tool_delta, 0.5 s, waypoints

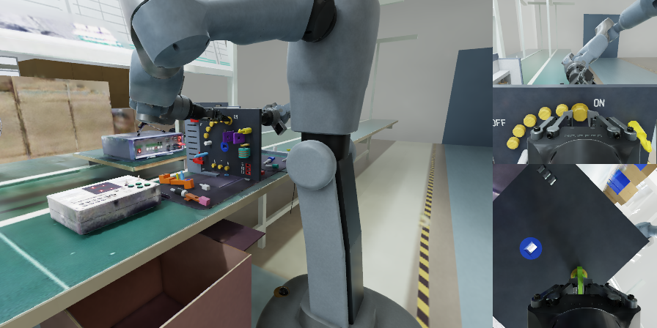R -32 72 972, -62 1 -78, 55 -71 -44, 8. L -72 66 925, 62 23 75, 77 -1 -64, 24. Camera 309, 0 24 97, 100 0 0

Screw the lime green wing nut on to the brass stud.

R500500500500500543492 L500500501500500500476
